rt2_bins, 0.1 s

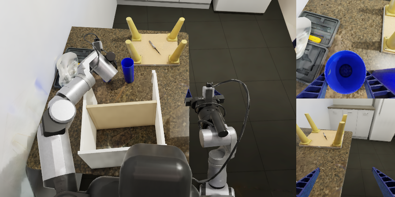R 534 -227 180, 95 13 -28, 14 -99 3, 103. L 679 250 142, 65 20 -74, 29 -96 0, 61. Camera -22 -12 1051, 49 2 -87, 6 -100 1

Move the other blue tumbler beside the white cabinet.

0 128 128 128 128 128 128 0 128 128 126 128 128 128 203
